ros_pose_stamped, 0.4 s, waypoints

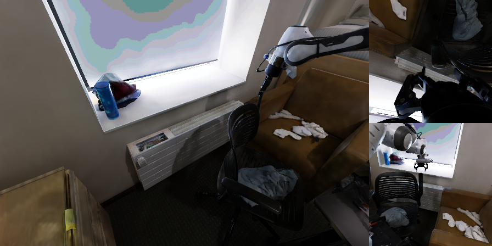R 731 275 131, 8 9 -99, -73 68 0, 88. Camera 25 890 570, 74 -15 -66, -18 -98 2
pose: {position: {x: 0.7314, y: 0.2748, z: 0.1310}, orientation: {x: -0.400, y: 0.915, z: 0.023, w: 0.056}}
gripper: {position: 0.0882}

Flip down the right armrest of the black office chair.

pose: {position: {x: 0.7282, y: 0.2741, z: 0.0965}, orientation: {x: -0.405, y: 0.912, z: 0.026, w: 0.060}}
gripper: {position: 0.0878}
